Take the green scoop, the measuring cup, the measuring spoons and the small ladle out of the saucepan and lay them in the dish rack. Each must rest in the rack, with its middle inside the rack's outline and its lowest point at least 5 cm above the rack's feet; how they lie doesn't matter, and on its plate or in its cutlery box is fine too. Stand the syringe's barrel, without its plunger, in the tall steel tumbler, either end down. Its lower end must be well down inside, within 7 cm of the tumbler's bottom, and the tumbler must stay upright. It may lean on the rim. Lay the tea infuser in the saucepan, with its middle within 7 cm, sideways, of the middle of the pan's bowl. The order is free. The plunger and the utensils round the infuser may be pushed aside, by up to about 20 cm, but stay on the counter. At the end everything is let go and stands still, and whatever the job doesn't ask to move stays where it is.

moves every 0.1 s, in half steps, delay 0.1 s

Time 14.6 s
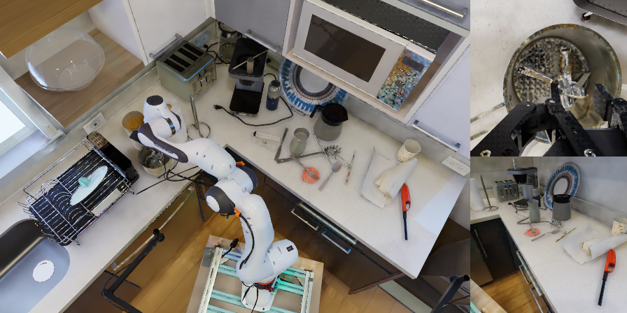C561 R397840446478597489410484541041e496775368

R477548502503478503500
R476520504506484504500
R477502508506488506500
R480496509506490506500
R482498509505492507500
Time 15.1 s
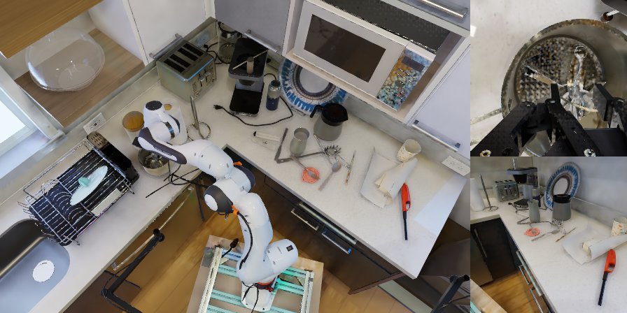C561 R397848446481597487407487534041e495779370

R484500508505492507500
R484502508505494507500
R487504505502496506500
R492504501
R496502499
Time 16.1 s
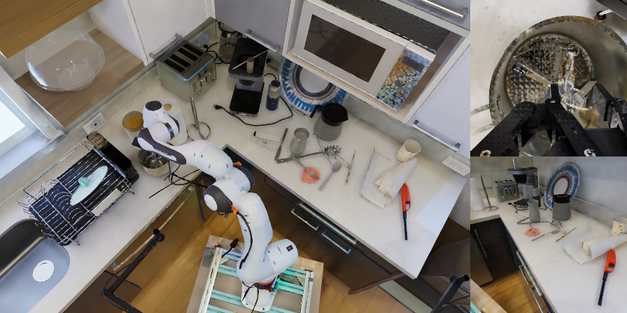C561 R395848447479597489406483530041e494780370

hold
R492532496496516501500
R485564495492532503500
R480592490492534503500
R482610485494530500500
R488596485495520498500
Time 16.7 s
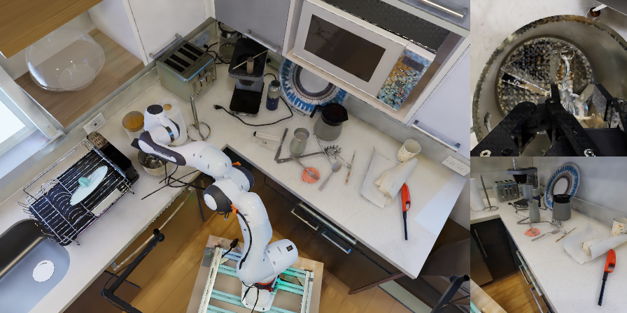C561 R391856447475596489410482540041e494782371

R493576486497512497500
R496552489499508496500
R497538491501506497500
R499526492503506497500
R502520493503506497500
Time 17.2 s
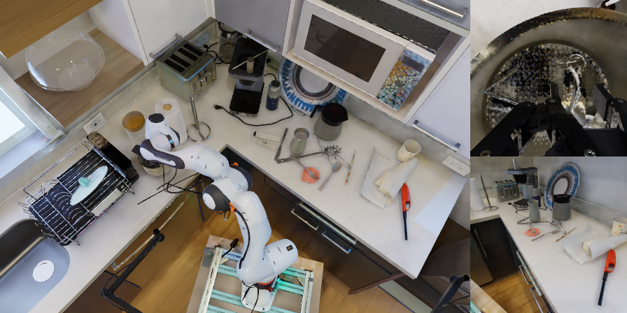C561 R388870446474596488412482544041e492786373

R506512494502506495500
R507508495501506496500
R507506495501506496460
R507506495501506496460
R507506495501506496461
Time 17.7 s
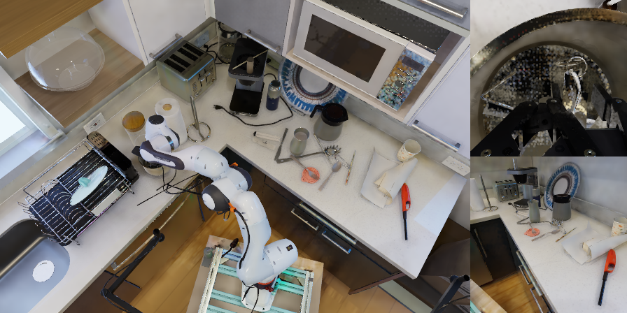C561 R388870445474596488412482545034e492786373

R507506495501504496470
R507506495502504495474
R507506495501502497474
R507506495501502497474
R507506495
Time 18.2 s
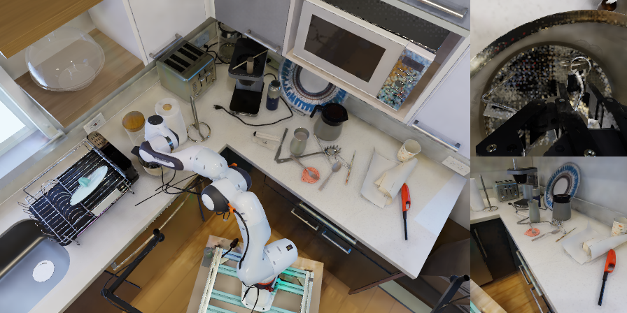C561 R388871445475596489413483547026e491786372

R507506495
R507504495
R507504495
R507504495
R507504495
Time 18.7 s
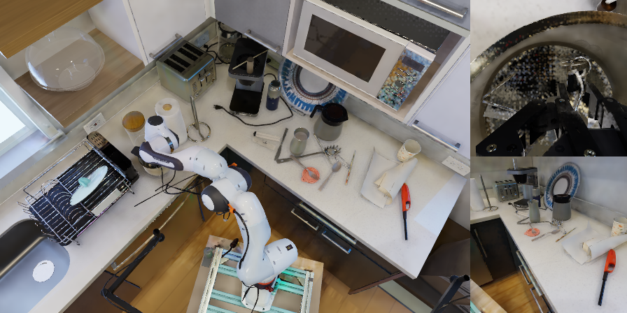C561 R388871445475596490414483547026e492785372

R507504495
R505504496
R505504496
R505504496
R505504496
R505504496
R502490495
R501478491
R501468496499520498490
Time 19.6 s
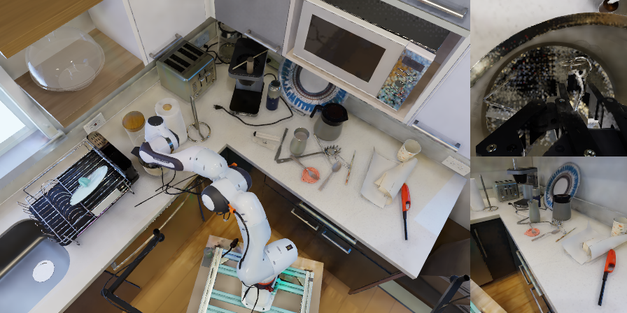C561 R389871445475596490414483547026e492784372

R497460499499544498490
R496456508500566500490
R498454511500580500490
R501454515501588502490
R502456516501592502490
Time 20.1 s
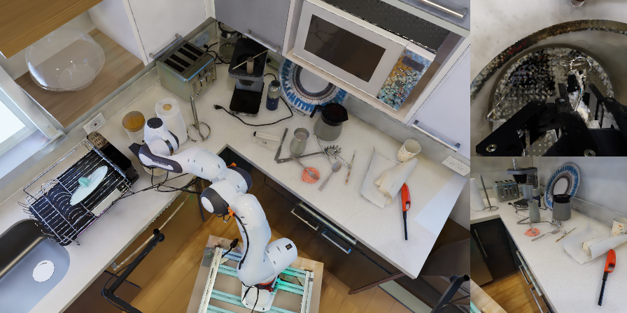C561 R389868447474597498434484574026e491780369

R502438512501574502490
R500422506501558502490
R499400503501534502490
R498386501501518502490
R499388496500506500490
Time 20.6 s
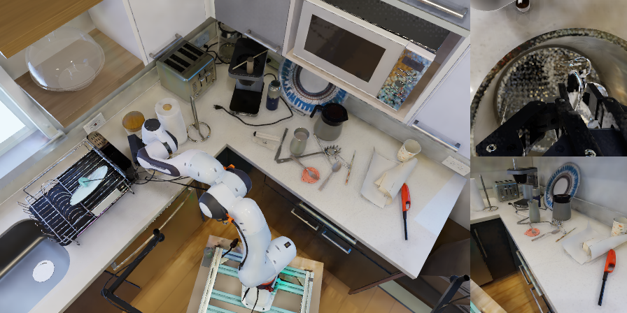C561 R389857450475596510471483594026e491774363

R499394492
R495420493
R492448494
R489468493
R487478494
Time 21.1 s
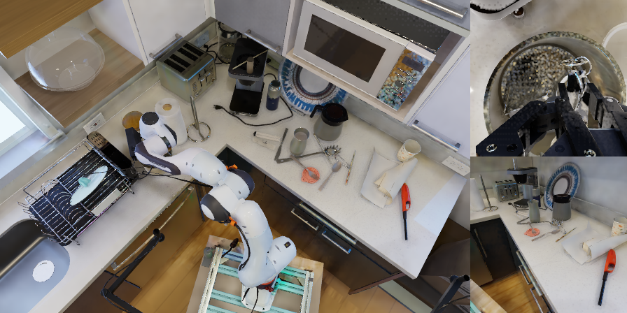C561 R391847450475596511472482594026e493770360

R485480495
R485480495
R487480498
R486482503
R489490504
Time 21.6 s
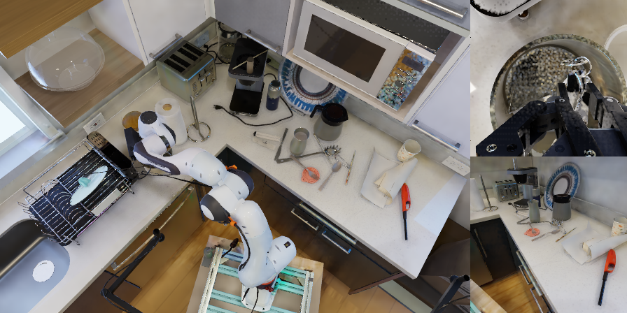C561 R390845448476597510472483594026e493770360

R491498505
R493502505
R496504501
hold
hold
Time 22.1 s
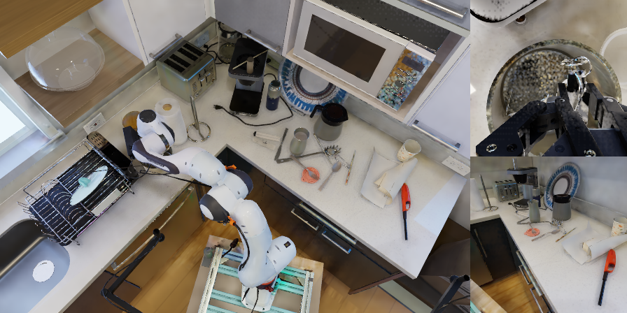C561 R389844449476597510472483594026e492771361

R503496501
R503496501
R504498501
hold
hold
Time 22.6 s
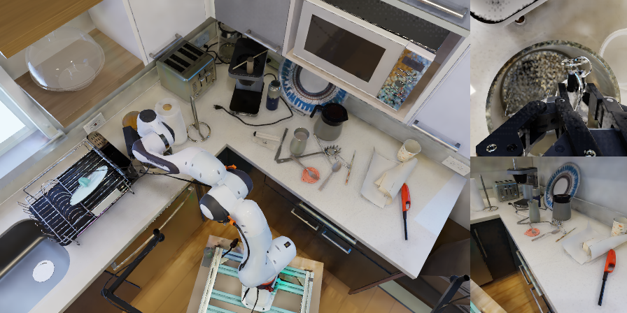C561 R389844449475596510472483594026e492771360

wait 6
R504470494505496496490
R505438490510492492490
R503408484515486488490
R500386481519484487490
R488382472521482488490
R480388467522480490490
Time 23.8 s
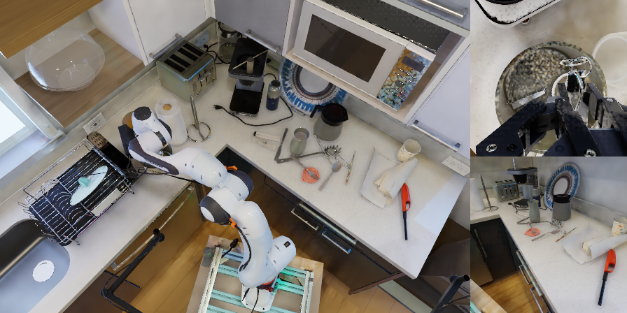C561 R388830446479597514464479591026e492768357

R466400457523476494490
R454410449523472498490
R442422438525470504490
R434430434524470508490
R425440433525470510490
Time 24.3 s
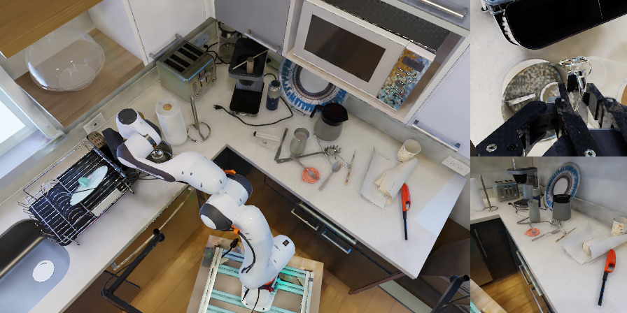C561 R379812434475594521450468581026e492763350

R421448433526470512490
R414460433526470514490
R409468435525470517490
R402480440525472517490
R397488443523474517490
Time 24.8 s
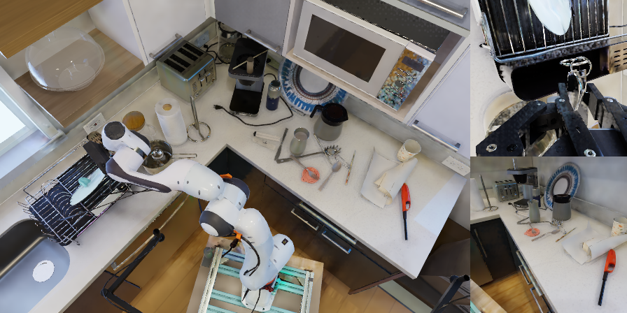C561 R362804420462589526439455566026e490761345

R391500450521476518490
R382510455519476519490
R374518462518476519490
R369522466516478520490
R365524472514480521490
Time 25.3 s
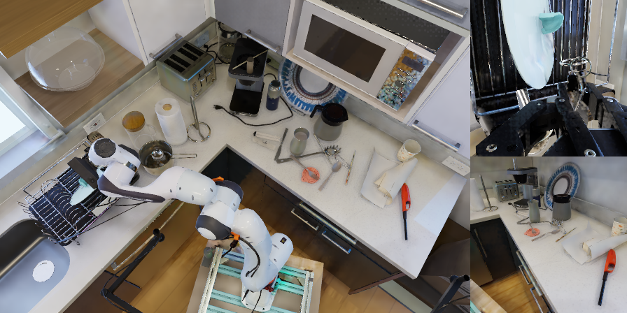C561 R345805409451583527436445553026e486764344

R362528477514482521490
R372542493510492522490
R384554508506500521490
R406566527499510520490
R422570538494518519490
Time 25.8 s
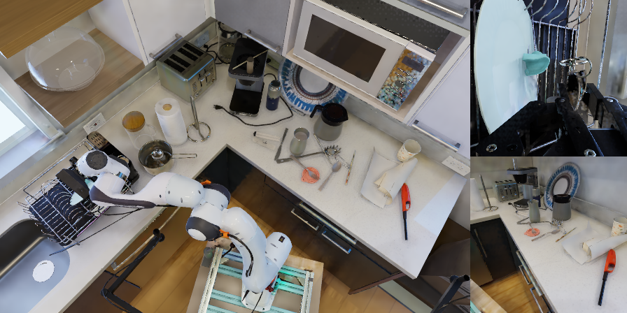C561 R326815404442578525438438547026e475776346

R435570544492522518490
R442568544492524518490
R448558538490520520490
R451552530487518524490
R457540522485512524490
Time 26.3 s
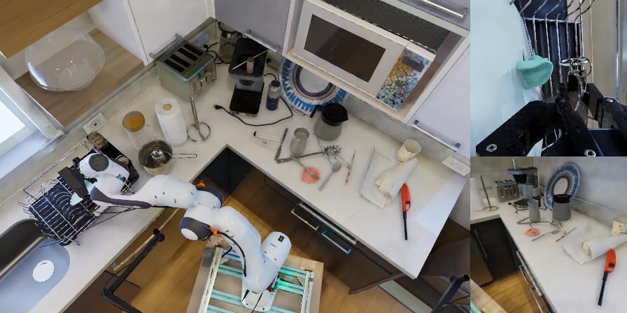C561 R320829411440576526448438559026e468788349

R463532515485508524490
R469526513483506525490
R470524511483504525490
R475516507488502519490
R479510501492500513490
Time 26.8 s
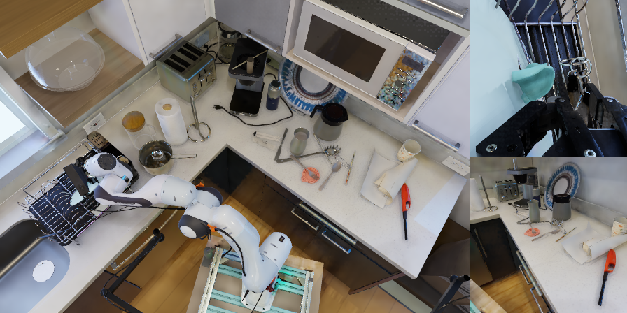C561 R317835414434572521456440567026e467793352

R480502499498500511514
R480496497501498508512
R482496496501498508512
R482498496501498508506
R484502497500500506500
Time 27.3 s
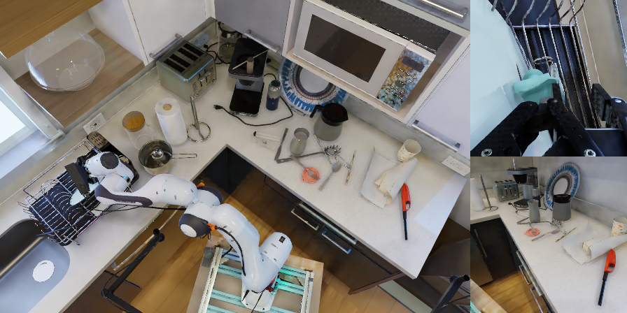C561 R316836414432570520458440568038e467795353

R489504500
R493504498
R496500499
hold
hold
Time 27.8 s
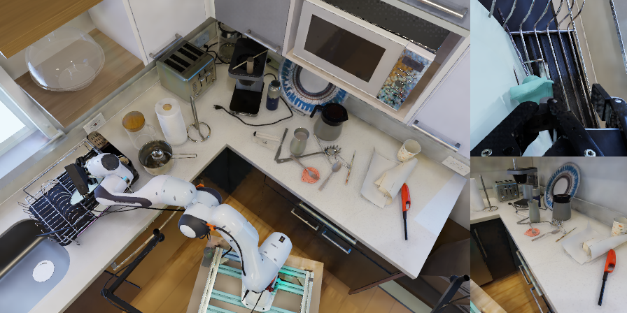C561 R314836413430569520460439568038e466797353

hold
hold
R503502501
hold
hold
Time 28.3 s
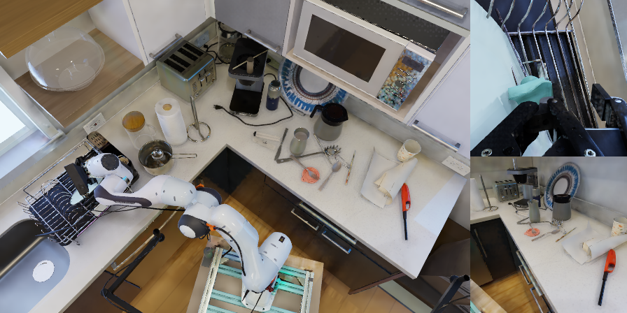C561 R314836414430568520460439568038e466797353

hold
R520472497
R538444495
R561416493501500496500
R585402489500498494500
